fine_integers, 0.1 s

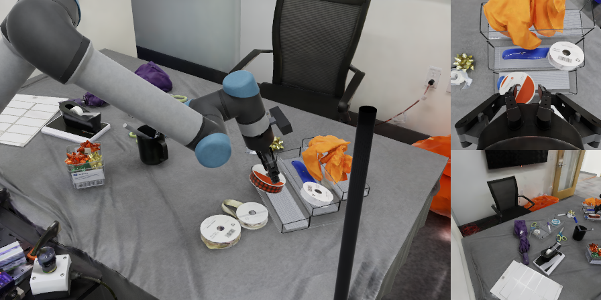R 643 -450 84, 25 -20 -95, -64 -77 -1, 50. Camera -243 -936 837, 67 48 -56, 58 -81 0
64323,-44951,8449,28197,-10197,4722,4989

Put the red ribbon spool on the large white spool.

64506,-45202,8059,28186,-10207,4778,5008
